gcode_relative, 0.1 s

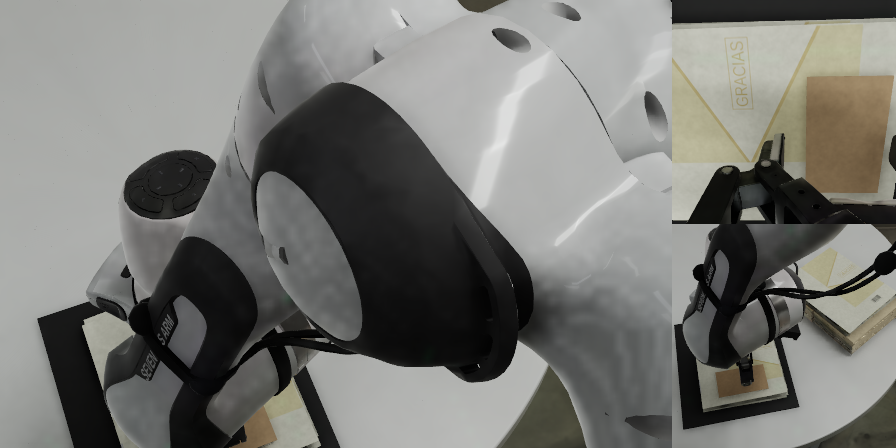R 450 253 55, -4 -1 -100, -98 -18 4, 76. Camera 1 217 1032, 54 -9 -84, -17 -98 0

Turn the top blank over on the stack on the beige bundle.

G91 G1 X21.2 Y-22.4 Z6.7 A1.5 B1.2 C-4.9 S75.7
